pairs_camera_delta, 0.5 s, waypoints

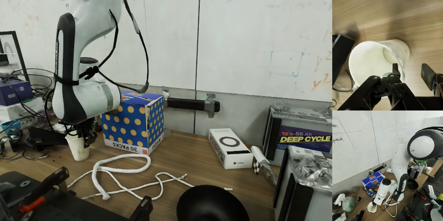R -327 124 718, -26 79 56, 72 54 -43, 36. Camera 451, -2 -94 -35

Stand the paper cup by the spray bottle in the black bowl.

position x=-2 y=+4 z=+1 rotation rx=-0.9 ry=+1.0 rz=+0.9 grip=-29
